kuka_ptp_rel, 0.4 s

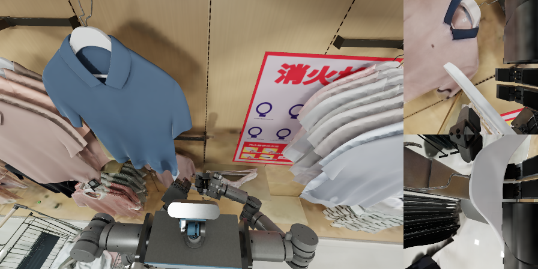R joints 154 -120 22 53 26 -86 -114, 335 -26 274, -83 6 -56, -43 58 69, 26, tips -107 -48 145, -122 -89 135, -97 -104 131, -52 -80 42, -35 -101 41. L joints -71 -115 -106 55 -116 -98 16, 379 113 248, 75 -4 -66, 66 11 74, 56, tips -108 51 145, -125 107 147, -103 127 148, -47 84 39, -29 104 39. Camera -119 -30 1387, 66 3 -75, 5 -100 0

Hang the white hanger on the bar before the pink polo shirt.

R: GRIP(20.0)
L: PTP_REL {A1 -6.10, A2 3.16, A3 5.77, A4 -10.49, A5 -6.09, A6 2.23, A7 6.18}
L: GRIP(53.8)
